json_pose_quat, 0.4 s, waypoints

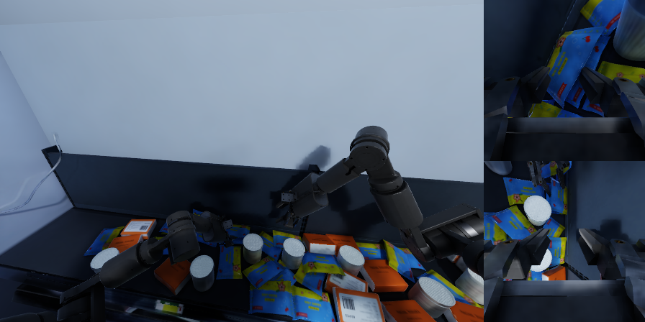R 543 -140 208, 42 32 -85, 91 -13 40, 45. L 606 42 46, 55 -34 -77, -83 -33 -45, 45. Base. Camera 107 -1 629, 90 -1 -44, 0 -100 1
{"right": {"position": [0.543, -0.140, 0.208], "rotation": [0.029, 0.700, 0.658, 0.275], "gripper": 0.045}, "left": {"position": [0.606, 0.042, 0.046], "rotation": [0.036, -0.740, 0.578, -0.341], "gripper": 0.045}, "base": [0.000, 0.000, 0.000]}

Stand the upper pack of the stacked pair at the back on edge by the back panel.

{"right": {"position": [0.543, -0.140, 0.209]}, "left": {"position": [0.610, 0.040, 0.050], "rotation": [0.016, -0.646, 0.649, -0.402], "gripper": 0.044}}
